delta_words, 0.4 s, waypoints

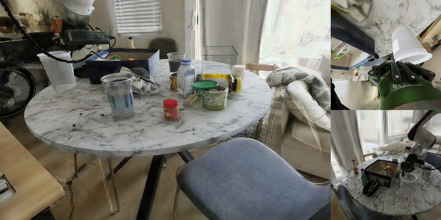R -397 107 747, -54 74 41, -69 -11 -72, 6. Camera 272, -3 46 89, 100 6 0

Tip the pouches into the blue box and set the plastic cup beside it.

R right 15 down 26 away 10 tipaway 0 close 6
